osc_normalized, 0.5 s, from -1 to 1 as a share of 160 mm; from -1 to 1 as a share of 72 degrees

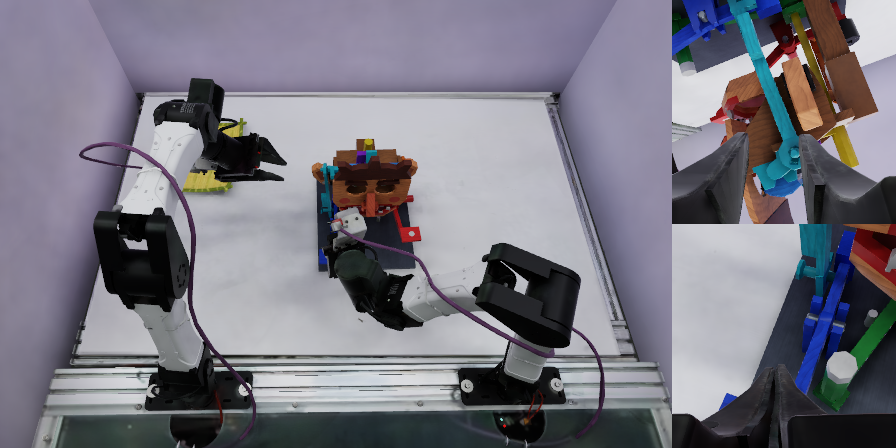R 279 47 89, 90 35 -26, 35 -93 -4, 0. L 387 155 194, 21 -51 -84, 94 -13 31, 29. Camera -164 54 954, 49 -2 -87, -2 -100 1

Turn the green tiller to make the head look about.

[0.002, -0.004, 0.004, -0.001, 0.001, 0.000, 1.00, 0.000, 0.000, 0.000, 0.000, 0.000, 0.000, 0.29]
